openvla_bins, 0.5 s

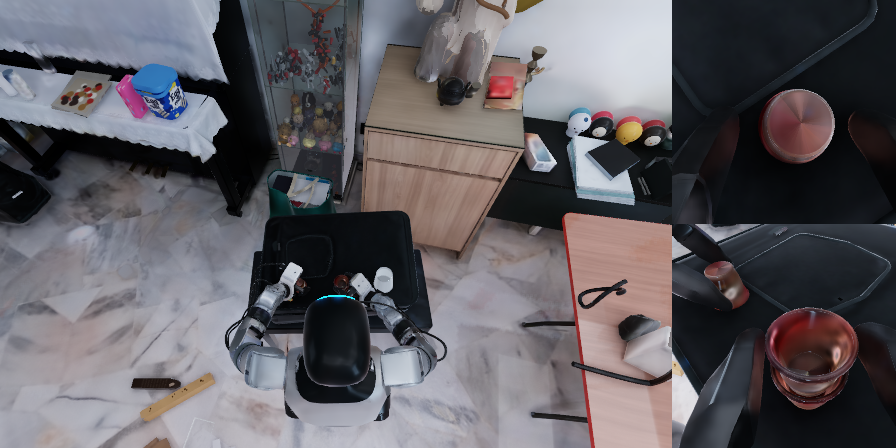R 23 195 1158, -70 -32 64, 64 -67 37, 48. L -128 204 1208, 34 -2 94, 87 38 -31, 59. Camera 1846, -2 -53 -85

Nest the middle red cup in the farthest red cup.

128 128 129 128 126 128 255 128 128 128 128 129 127 102
